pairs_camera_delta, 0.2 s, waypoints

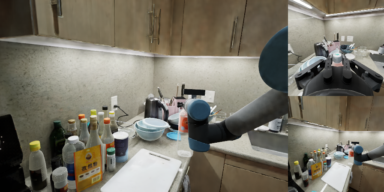R 242 48 830, 16 0 99, 99 6 -16, 30. Camera 524, 3 -98 -21

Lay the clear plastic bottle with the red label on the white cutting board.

position x=-57 y=+2 z=-18 rotation rx=-30.8 ry=+2.8 rz=+11.2 grip=-30
